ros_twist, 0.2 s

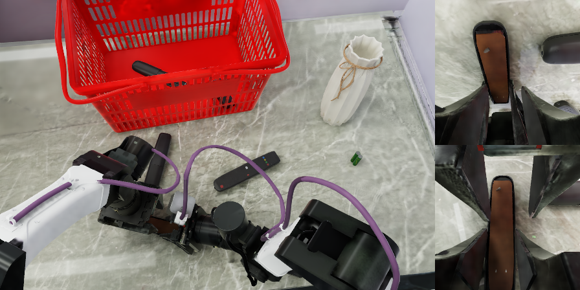R 241 109 18, 25 93 -26, 97 -26 1, 35. L 257 136 37, 4 -3 -100, 96 -27 5, 46. Camera 14 0 870, 44 0 -90, -1 -100 0

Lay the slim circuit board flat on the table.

right_twist: {linear: {x: 0.000, y: 0.000, z: 0.000}, angular: {x: 0.00, y: 0.00, z: 0.00}}
right_gripper: {position: 0.000}
left_twist: {linear: {x: -0.002, y: 0.001, z: 0.000}, angular: {x: 0.00, y: -0.01, z: -0.01}}
left_gripper: {position: 0.046}
